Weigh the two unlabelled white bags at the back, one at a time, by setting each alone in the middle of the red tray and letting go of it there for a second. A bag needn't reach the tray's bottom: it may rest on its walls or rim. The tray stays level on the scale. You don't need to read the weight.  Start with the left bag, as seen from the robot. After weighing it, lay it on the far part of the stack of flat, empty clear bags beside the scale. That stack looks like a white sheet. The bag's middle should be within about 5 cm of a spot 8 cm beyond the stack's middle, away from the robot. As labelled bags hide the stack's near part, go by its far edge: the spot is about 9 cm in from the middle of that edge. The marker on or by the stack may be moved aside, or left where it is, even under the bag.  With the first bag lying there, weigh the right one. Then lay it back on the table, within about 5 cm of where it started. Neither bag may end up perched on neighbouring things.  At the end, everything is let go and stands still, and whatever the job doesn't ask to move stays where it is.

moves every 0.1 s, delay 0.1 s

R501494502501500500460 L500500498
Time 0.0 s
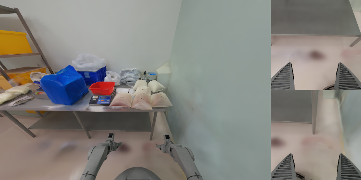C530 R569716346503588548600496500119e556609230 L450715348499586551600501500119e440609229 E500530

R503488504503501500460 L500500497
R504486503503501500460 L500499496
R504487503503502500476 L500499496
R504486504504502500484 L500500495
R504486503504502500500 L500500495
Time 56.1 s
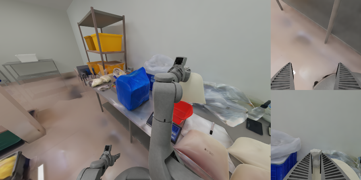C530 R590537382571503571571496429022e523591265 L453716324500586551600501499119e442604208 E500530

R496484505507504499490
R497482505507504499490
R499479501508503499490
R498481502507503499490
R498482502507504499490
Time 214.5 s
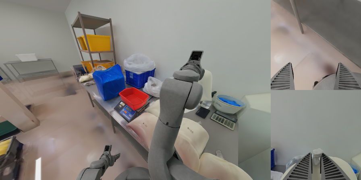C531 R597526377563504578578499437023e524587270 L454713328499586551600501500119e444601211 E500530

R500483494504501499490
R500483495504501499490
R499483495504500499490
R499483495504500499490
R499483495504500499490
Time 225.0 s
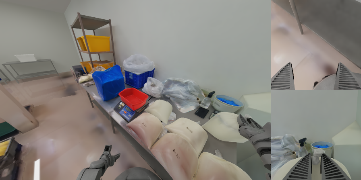C530 R673600332557507582582503442024e556609215 L448716324500586551600501499119e436605207 E500530

R501505512496499502490
R503505514496499503490
R503506513496499503490e517501504
R502507511496499503490e516501502
R501507510497499502490
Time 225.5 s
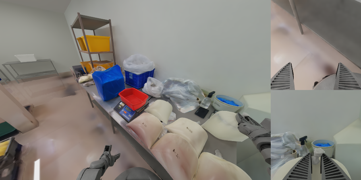C530 R675600337556513582582502443024e562609215 L448716324500586551600501499119e436605207 E500530

R500508508497500502490
R501508507497500502490
R501508507497499502490
R501509507497499503490
R501509507497500503490
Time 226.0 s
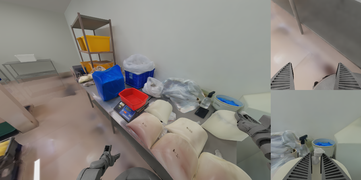C530 R676600340556516582582502444024e567609217 L448716324500586551600501499119e436605207 E500530

R500509506497500502490
R500509505497500502490
R500509505497500502490
R500510505497500502490
R499510504498499502490
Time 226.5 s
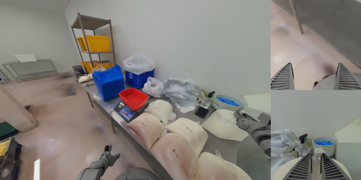C530 R677600342556518581582502443024e569610220 L448716324500586551600501499119e436605207 E500530

R499510503498499502490
R499510503497500502490
R499510504497500502490
R499510503497500502490
R499510503498500502490
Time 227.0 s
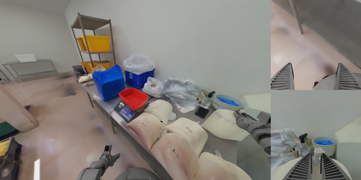C530 R678600343555519581582502443024e571610221 L448716324500586551600501499119e436605207 E500530

R500510503498500502490
R500510504497500502490
R500510503497499502490
R499510503497499502490
R499511503498500502490
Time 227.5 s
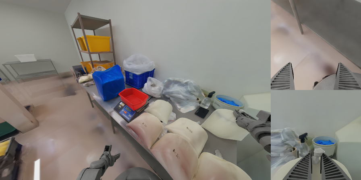C530 R678601344555521581583502444024e573610222 L448716324500586551600501499119e436605207 E500530

R499510502498500502490
R498510501
R498510501
R498510501
R498510501
R498510501
R498510501
R498510501
R498510501
R498510501
R498510501
R498510501
R498510501
R501510506497499503490
R503510511496499504490
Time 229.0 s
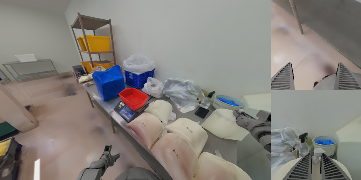C530 R679601345554522581583502444024e575610224 L448716324500586551600501499119e436605207 E500530

R504509514495499504490
R504508515495498503490
R503507512496498503490
R503506512497498503490
R504505514497498503490
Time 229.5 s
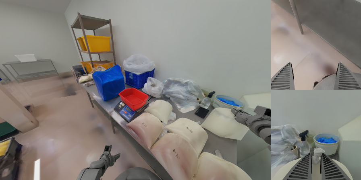C530 R682602351551528581584503446024e583609231 L448716324500586551600501499119e436605207 E500530

R504504515496498503490
R505503515496499503490
R504501513497499502490
R503502514497498501490
R503502516495497501490
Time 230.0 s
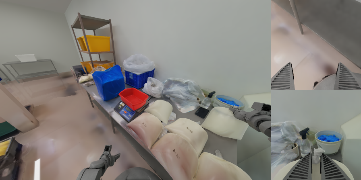C530 R684604356548535580585504448023e591606238 L448716324500586551600501499119e436605207 E500530

R504503517494497501490
R504502516495497501490
R503501513496498501490
R503501514496498501490
R504501516495497501490e522485509
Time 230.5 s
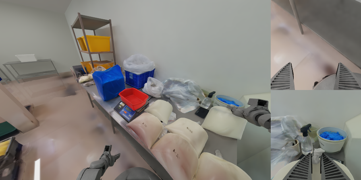C530 R687606362543544579587502451023e599601244 L448716324500586551600501499119e436605207 E500530

R505500516495497501490e524483509
R506499516495497500490
R506497513496498500490
R506497513497498500490
R507497515497498500490
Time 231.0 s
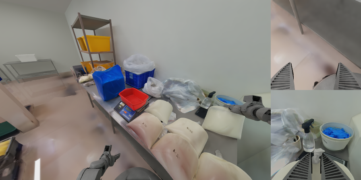C530 R688610368538553576589501455023e608594249 L448716324500586551600501499119e436605207 E500530

R507497516497498500490
R508497516497499500490
R507494512e512486505
R507493512499499499490e513485504
R508494515498498499490
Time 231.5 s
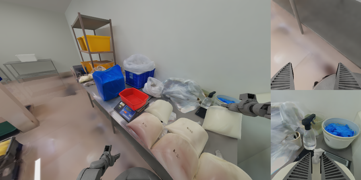C530 R690611377534559573590501457023e615584258 L449713327500586551600501499119e438601210 E500530

R509494517498498499490
R510494517498499500490
R509491513
R508493509498499499490e510484507
R507498508496498500490e512480508
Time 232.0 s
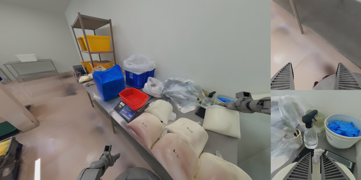C530 R692614381529565570592502460023e619577264 L449713327500586551600501499119e438601210 E500530

R508501507495499500490
R508504505495500500490
R507506504494499501490
R506507503494499502490
R507502500496500501490
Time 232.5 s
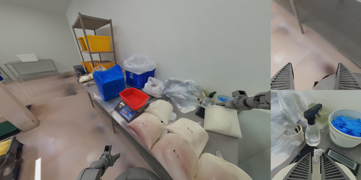C531 R691622381524573564593502463023e621573265 L448716324500586551600501499119e436605207 E500530

R506502497497501500490e505489504
R504504495496501499490e505490502
R504505495496500500490
R504506495496500500490
R504505494496500500490
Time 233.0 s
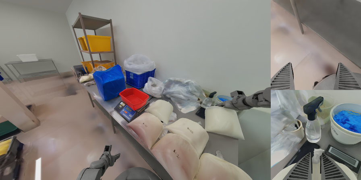C530 R692622384522577561593502464023e623565272 L449713327500586551600501499119e438601210 E500530

R503504494496500500490
R504503495496501499490
R503503495497501499490
R503503497497500500490
R503503496
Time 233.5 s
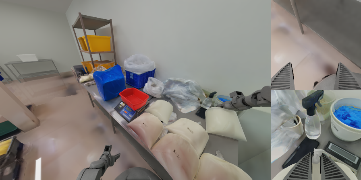C530 R691625382521580557593501464023e623563274 L449713327500586551600501499119e438601210 E500530

R504501497e503494500
R504499498498500499490
R504499499
R505498499
R504498499499500499490
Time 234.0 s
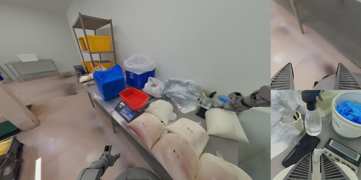C530 R691627381520582554593502464022e624561276 L449713327500586551600501499119e438601210 E500530

R504499498
R504499498498501499490
R504499498
R503499498
R503499499499500499490
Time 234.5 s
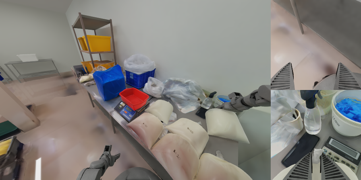C530 R691627380519583553593501464022e623561277 L449713327500586551600501499119e438601210 E500530

R503500499
R503500499498500499490
R503500498
R503500498499500500490e503494500
R503499498e503494499
